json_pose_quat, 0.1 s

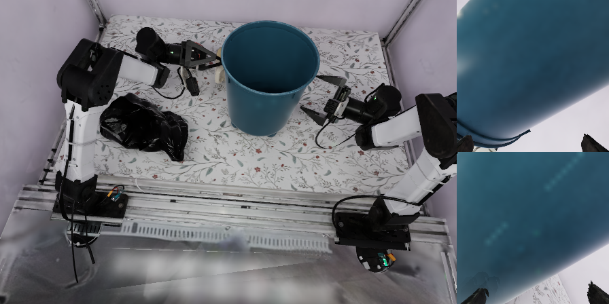R 337 -205 154, 36 93 1, 62 -25 75, 93. L 406 76 188, -15 -98 10, 60 -17 -78, 94. Camera -155 4 768, 42 2 -91, 8 -100 2
{"right": {"position": [0.337, -0.205, 0.154], "rotation": [0.125, -0.368, -0.600, -0.699], "gripper": 0.093}, "left": {"position": [0.406, 0.076, 0.188], "rotation": [0.188, 0.267, 0.617, -0.716], "gripper": 0.094}}

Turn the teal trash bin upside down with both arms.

{"right": {"position": [0.338, -0.198, 0.159], "rotation": [0.117, -0.334, -0.610, -0.709], "gripper": 0.094}, "left": {"position": [0.398, 0.062, 0.153], "rotation": [0.176, 0.277, 0.619, -0.714]}}
